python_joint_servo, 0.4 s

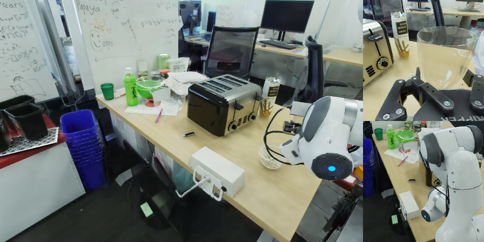R joints 3 28 -2 -152 -115 108 -3, 414 -204 135, 44 -86 -27, -89 -46 3, 77. Camera 238 504 512, 66 -53 -54, -62 -79 1
arm.servo_j([0.050, 0.486, -0.028, -2.649, -2.011, 1.877, -0.057])
arm.gripper.move(0.077)

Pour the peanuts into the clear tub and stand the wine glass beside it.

arm.servo_j([0.024, 0.522, -0.006, -2.627, -2.042, 1.847, -0.014])
arm.gripper.move(0.037)
